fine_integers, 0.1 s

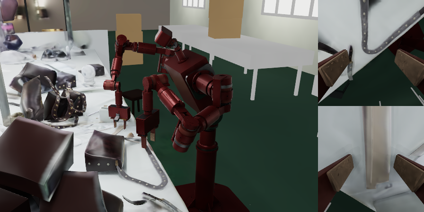R 511 -285 25, 0 0 -100, 78 -63 0, 64. L 489 355 214, 0 0 -100, -70 -71 0, 74. Base. Head -22 60. Camera 824 1575 853, -28 -90 -34, -95 30 0
51063,-28523,2493,-28311,-13557,-57,6431,48922,35499,21400,29033,-11938,-56,7387,0,0,0,-3816,10480

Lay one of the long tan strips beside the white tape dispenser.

51074,-28527,2266,-28306,-13579,-64,6334,48916,35502,21384,29032,-11957,-78,7394,-11,-12,0,-3799,10489
